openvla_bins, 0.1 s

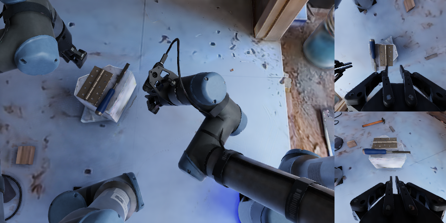R -57 -54 846, -52 0 86, 43 -87 26, 12. L -282 -152 773, 1 28 96, -90 -42 13, 38. Camera 973, -1 -29 -96

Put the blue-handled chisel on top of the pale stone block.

128 128 128 128 128 128 35 124 125 125 128 128 128 111
